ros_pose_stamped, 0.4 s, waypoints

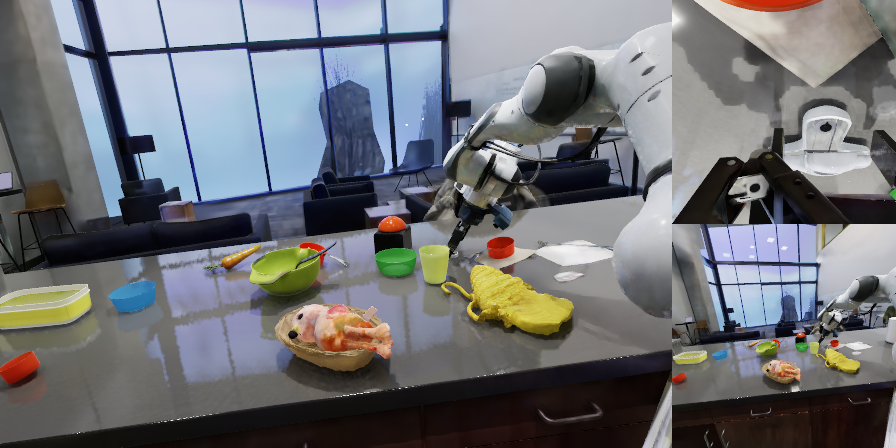R 619 -465 21, 43 16 -89, -33 94 1, 63. Camera 27 492 425, 73 -64 -25, -67 -73 -11
pose: {position: {x: 0.6193, y: -0.4646, z: 0.0212}, orientation: {x: -0.163, y: 0.958, z: 0.043, w: 0.230}}
gripper: {position: 0.0628}

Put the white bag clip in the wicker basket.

pose: {position: {x: 0.6225, y: -0.4670, z: 0.0189}, orientation: {x: -0.164, y: 0.959, z: 0.043, w: 0.229}}
gripper: {position: 0.0620}
